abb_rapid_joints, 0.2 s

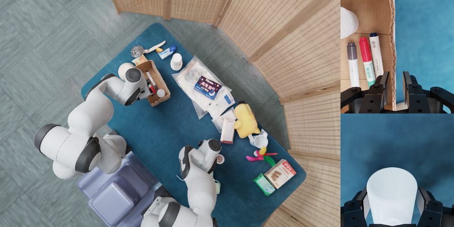R joints 23 15 -4 -148 0 136 -46, 304 -149 25, -42 -16 -89, 35 -94 0, 52. L joints 6 -9 18 -159 8 150 73, 353 399 128, -1 2 -100, -98 19 1, 17. Camera 317 99 1418, 5 6 -100, 76 -65 0
T_ROB_R: MoveAbsJ [22.8,15.3,-3.8,-147.5,0.0,136.2,-46.2], vmax, fine, tool0;
T_ROB_R: g_MoveTo 52.1;
T_ROB_L: MoveAbsJ [5.8,-8.8,17.8,-158.9,7.9,150.4,72.5], vmax, fine, tool0;
T_ROB_L: g_MoveTo 16.5;

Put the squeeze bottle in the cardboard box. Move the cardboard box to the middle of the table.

T_ROB_R: MoveAbsJ [22.7,14.9,-3.6,-148.5,0.5,137.2,-46.2], vmax, fine, tool0;
T_ROB_R: g_MoveTo 11.2;
T_ROB_L: MoveAbsJ [4.7,-8.3,18.3,-158.7,5.4,150.7,73.6], vmax, fine, tool0;
T_ROB_L: g_MoveTo 0.0;
